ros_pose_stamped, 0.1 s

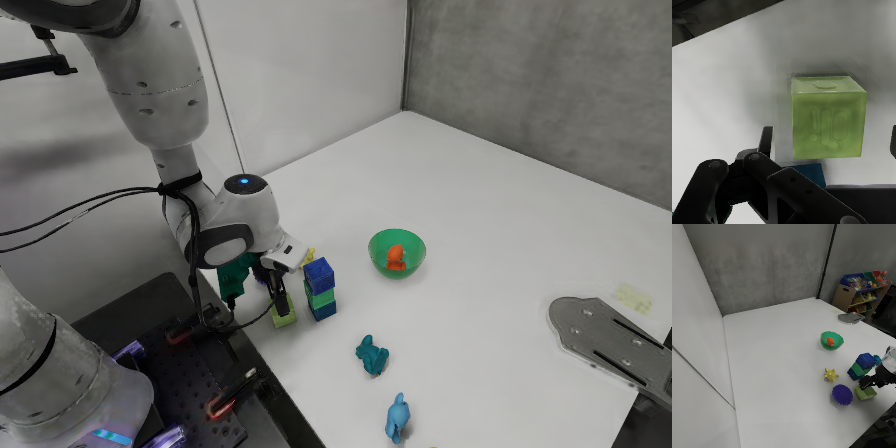R 358 42 71, 0 0 -100, 35 94 0, 83. Camera 180 -409 733, 46 57 -68, 75 -66 -5
pose: {position: {x: 0.3578, y: 0.0424, z: 0.0706}, orientation: {x: 0.179, y: 0.984, z: 0.000, w: 0.001}}
gripper: {position: 0.0829}

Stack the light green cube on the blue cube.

pose: {position: {x: 0.3617, y: 0.0436, z: 0.0382}, orientation: {x: 0.171, y: 0.985, z: 0.000, w: 0.001}}
gripper: {position: 0.0825}
